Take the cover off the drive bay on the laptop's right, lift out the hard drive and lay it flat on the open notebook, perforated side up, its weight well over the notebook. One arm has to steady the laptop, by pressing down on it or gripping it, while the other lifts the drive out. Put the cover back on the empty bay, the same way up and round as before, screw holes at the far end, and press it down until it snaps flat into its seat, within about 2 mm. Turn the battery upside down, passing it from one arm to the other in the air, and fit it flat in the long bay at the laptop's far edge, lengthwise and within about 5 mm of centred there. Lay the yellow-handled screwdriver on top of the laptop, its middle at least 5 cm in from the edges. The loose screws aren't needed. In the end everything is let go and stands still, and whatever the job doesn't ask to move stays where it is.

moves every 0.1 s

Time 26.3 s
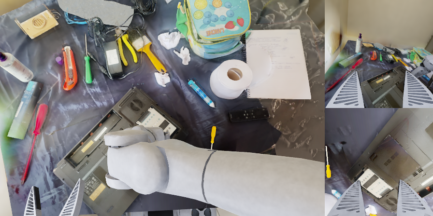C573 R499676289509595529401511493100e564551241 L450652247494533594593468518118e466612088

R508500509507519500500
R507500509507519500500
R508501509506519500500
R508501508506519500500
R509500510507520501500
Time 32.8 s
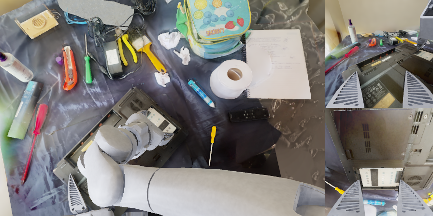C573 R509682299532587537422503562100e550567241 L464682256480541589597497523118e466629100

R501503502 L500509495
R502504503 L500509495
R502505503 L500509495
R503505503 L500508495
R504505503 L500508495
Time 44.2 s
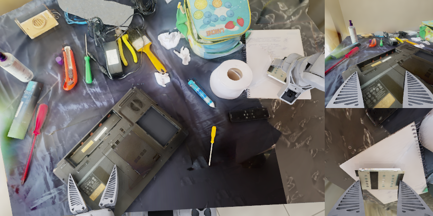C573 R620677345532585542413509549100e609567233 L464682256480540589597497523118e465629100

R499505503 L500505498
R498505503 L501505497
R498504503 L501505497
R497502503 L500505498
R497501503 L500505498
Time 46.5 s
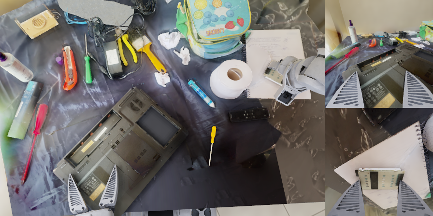C573 R620682345532585542413508548100e608570234 L464682256480540589597497523118e465629100

R501503502 L500505497
R501504502 L501505497
R500500500 L501505497
R500500500 L500505497
R500500499 L500505497
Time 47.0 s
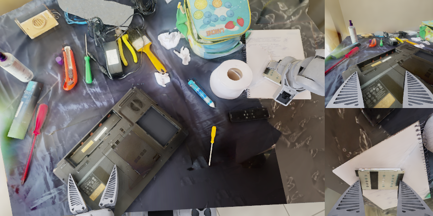C573 R619682346532585542413508548100e608571234 L464682256480540589597497523118e465629100

L501505497
L501505497
R502500500 L500505497
R502500500 L500505497
R502500500500500500514 L501505497
R502500500500500500509 L501505497
R502500500500500500507 L500505497
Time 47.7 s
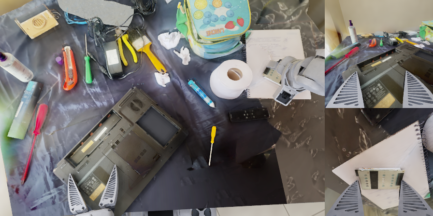C573 R619682346531585543413508548108e608571234 L464682256480540589597497523118e465629100

L500505497
L501505497
L501505497
L500505497
L500505497
L501505497
L501505497
L500505497
L500505497
L501505497
L501505497
R497485499 L500495499
R495470498499500500500 L500485500
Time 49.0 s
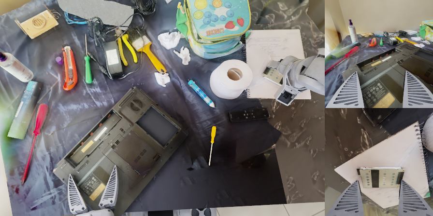C573 R619679345532585542413509548108e608569233 L464682255480541589597497523118e465630101

R484466495498497502500 L498484515499502502500e485516515
R475471491497495504500 L495488529499504503500e480529529
R472474487497494505500 L494487539500506504500
R481481492498496503500 L497487529501504503500
R481482491498496503500 L497488529501503503500
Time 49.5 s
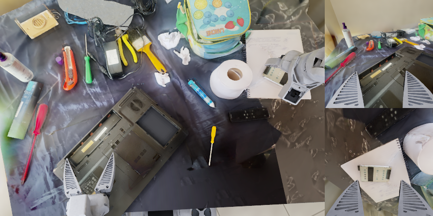C573 R609667341524588540409506541108e611559230 L462678266484544588599502517118e458640113

R475481488497495503500 L495491534500504503500
R470477486497494504500 L493489541500505504500e482527549
R477482492498495503500e505492494 L495490531500504503500e484518538
R476483492498494503500e505494494 L496490531500504503500
R472483488498493503500 L495491535499505503500
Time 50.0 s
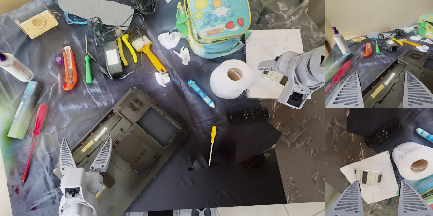C573 R598660334516591537405504532108e613554228 L458677280488546588599507510118e452649131

R468480486498492503500 L494489540499505504500
R475483492499494502500 L495489530500503503500
R474485492499493502500 L494490530500504503460
R469485488498491503500 L493492535499505503460
R464482486498490503500 L491490540498505504460
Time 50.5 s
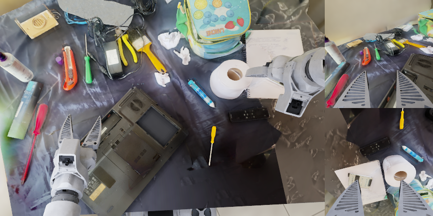C573 R585654327508593535402501519108e613548225 L455675295493549587599512502072e443653152

R474486491499493502500 L494490530499503503481
R473487491499492502480e501497498 L492489530499503503490
R467488488499490502480 L492492534498505503500
R465488485498489502491 L488490539497505504500
R475490490499492501500 L491490529498503503500
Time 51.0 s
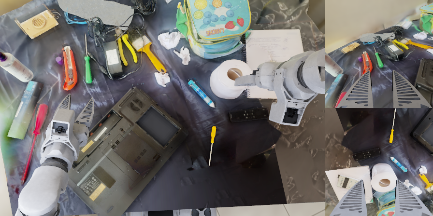C573 R573649320501595532400499506086e614546224 L451674308496554584599516494057e434650171

R473491490499492501500 L490490529498503503500
R467492487499490501500 L490493533496505503500
R462492485499488502500 L485491538496505504500
R473494489499491501500e499501502 L488489529498503503500e489482532
R473496489499491501500e497503503 L486491527496503503500e489478534
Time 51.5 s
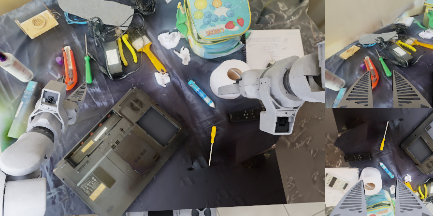C573 R558646313494595530401497490086e612544225 L444672322500560580597520486057e424640190

R469500485498490500500 L485495529493504503500
R464500482498488500500 L477491535492504504500
R472499488499491501500 L482489527495503503500
R473502488499491500500 L478489521494502503500
R468504485498489500500 L479496517491502503500
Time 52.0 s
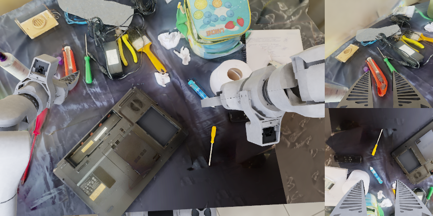C573 R544646306489596526403496474086e608544227 L436672332502572569595520476057e417624206

R462505482498487500500e489506511 L472493519490501503500
R474504487498491500500e493507508 L479491515494501502500
R476508486498491499500 L478490508494500501500
R471510485498490499500 L480497500491500501500
R464510483498488499500 L474496499489499502500
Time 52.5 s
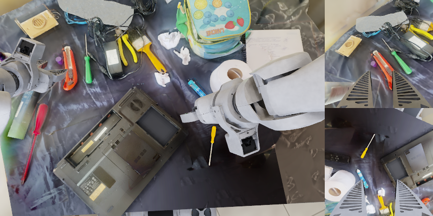C573 R530650298486597520409496458086e603545231 L426673333501584555594518472057e413606218

R474508487498491499500 L480494501493499501500
R474509487498491499500 L480493497493498500500
R470512487498490499500 L482500489491499500500
R466514483498489498500 L478499487490498501500
R476511488498492499500 L483496493493498501500
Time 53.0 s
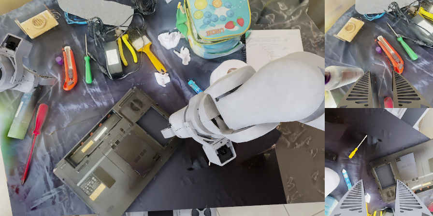C573 R517656290486598515417496445086e593548236 L417674327499592539595513473057e414591224

R475512488498492499500e483513511 L484496490493498500500
R471515487498491498500 L483501481491498500500
R468519483497490497500 L479502477490497500500
R477514488498492497500 L485499486494498500500
R476514488498493497500 L485498485494498500500
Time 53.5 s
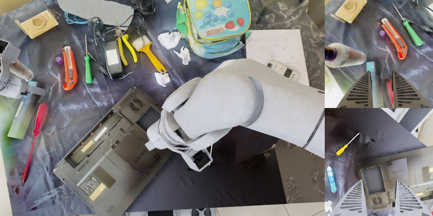C573 R506663284488599509425497434086e582553241 L410676316499597524597508476057e417582228

R472518486498492497500 L484503476492497501500
R468520484498491497500 L481503474491496501500
R476515487498493498500 L486501481493497500500e507484505
R480513489498494498500 L489499486495498500500
R482512491499494498500 L490498489496499501500
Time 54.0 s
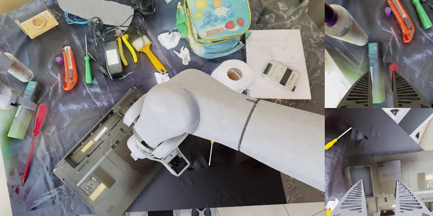C573 R496671278493600506432499426086e570558243 L404678305498599510598504481057e420577231

R482512491499495498500 L492500488496499500500
R484510492499496498500 L494500490497500500500e502491501
R486507493499497499500 L494500492498500500500e501490501
R489505494499497499500 L493497497499500501500
R491504495 L495497498
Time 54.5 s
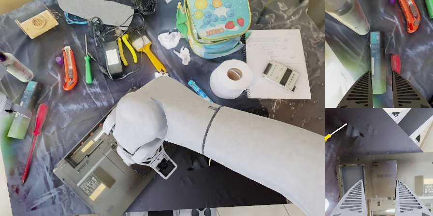C573 R492675275496600504436500423086e562562243 L401679299498600505598503482057e421574231

R491504495499498500500 L498499498499500500500
R491503496 L497500496e507494503
R491503496500498500500 L498500498499500500500
R491503496500498499500 L495495501
R492502497 L499497501500501500500
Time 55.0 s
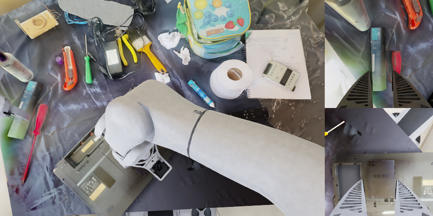C573 R489677274497600503438501422086e558564243 L400679297498600502599502484057e422572232

R495500498 Le506498503
R497500498 L500499502
R497499498 L500497505
R497499498 L500498504
R497499498 L500499503
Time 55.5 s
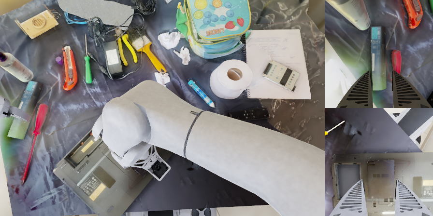C573 R489677274498600504438501421086e558565243 L400679297498600502599502484057e423571232

R496499498 L500499502
R497500499
hold
hold
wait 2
R500505500499499501500
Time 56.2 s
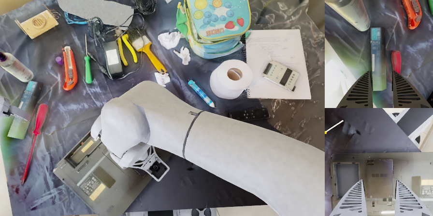C573 R488677273497600503438500421086e557565243 L400679297498600502599502483057e423571232

R500509499
R502511499
R501509500
R501508501500499501500
R501506501
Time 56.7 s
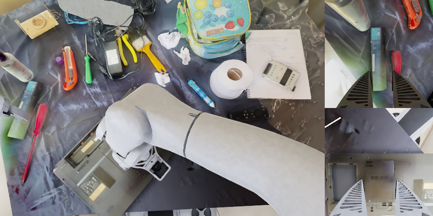C573 R489681272496600502440499420086e558568243 L400679297498600502599502483057e423571232

R500506501e499498500
R499506502e497497499
R502506504
R501503504
R502502504
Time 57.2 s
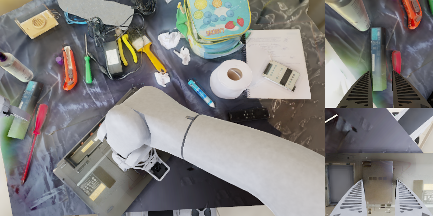C573 R487683271495600501440498420086e557568243 L400679297498600502599502483057e423571232

R503502503
R503502504
R503502504
R503502503
R501501502
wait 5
R501500501
R502501502
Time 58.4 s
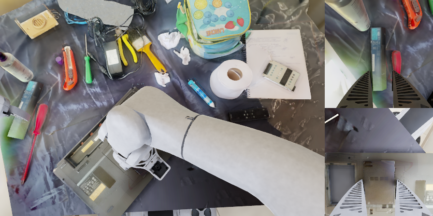C573 R488683272496600502440499420086e557568243 L400679297498600502599503483057e423571232

R501503501
R501504500
R500504500
R500504500
R500504500
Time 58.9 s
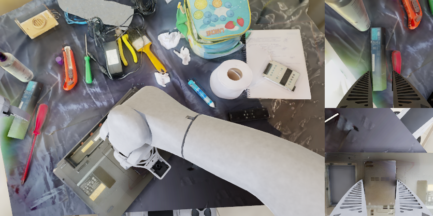C573 R488684273495600502440499420086e557568243 L400679297498600502599503483057e423571232

R500502500
R500499500501500499490
R500496500501500499490
R499496499500500500494
R500498499
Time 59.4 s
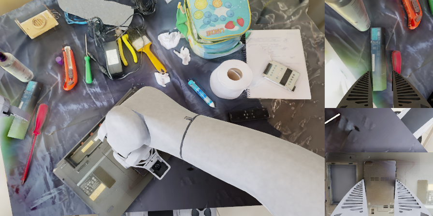C573 R488684273496600503440500420080e557568243 L400679297498600502599503483057e423571232

R500499498
R500499498
R500501498
R500503498
R500502499
R500503499
R500505499
R500505499
R500500500
hold
R500500500
R501499499
hold
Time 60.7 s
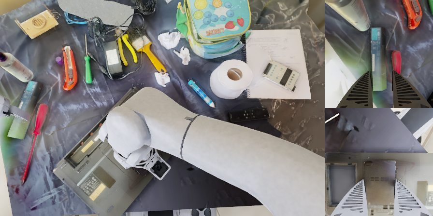C573 R489684273496600502440500420080e557568243 L400679297498600502599503483057e423571232

hold
hold
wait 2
R500493501
R500487501
R510489512
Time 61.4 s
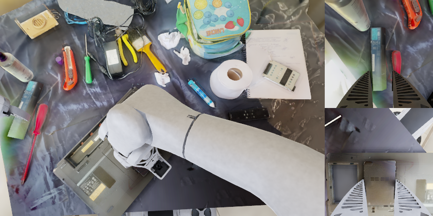C573 R489682274496600503440500420080e558567243 L400679297498600502599503483057e423571232

R519493523
R514497518
R514500515
R515500518e499501500
R517500519e498499500
